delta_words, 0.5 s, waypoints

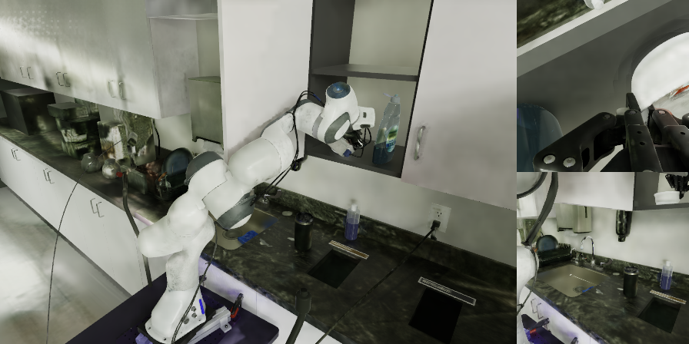R 368 384 1179, 39 70 60, -52 -37 77, 8. Camera 1048, 0 38 92, 100 0 0

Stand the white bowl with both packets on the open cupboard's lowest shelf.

R right 15 up 2 near 4 tipnear 2 cw 2 tipright 1 close 8
